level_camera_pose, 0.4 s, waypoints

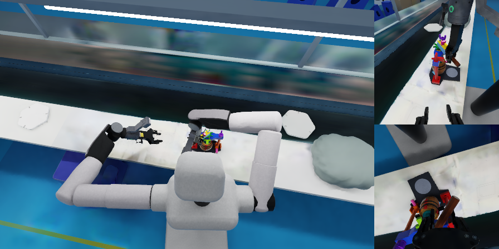R 21 1080 455, -1 100 0, -89 -1 45, 34. L -186 1054 482, 75 64 16, 21 0 -98, 40. Camera 1297, -2 88 47, 100 2 0
R505770364499600500411499545034 L453764370575564516521500402040

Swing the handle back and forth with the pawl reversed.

R530769356500600499400500491033 L454764370574565516520501402040
